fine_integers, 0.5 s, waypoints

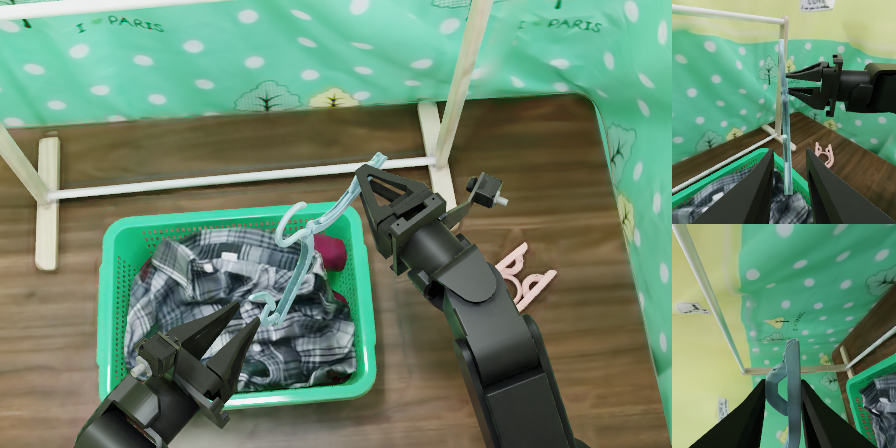R 475 -29 346, 87 49 -9, -7 -7 -100, 27. L 338 120 354, 69 -72 -6, -72 -69 9, 25. Camera 89 59 1156, 39 -5 -92, -14 -99 0
47529,-2887,34596,-15049,8514,-8151,2678,33753,11985,35448,18122,-6859,16358,2475

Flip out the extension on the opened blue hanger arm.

47529,-2887,34596,-15025,8561,-8208,0,35598,10722,35448,18094,-6847,16425,2580
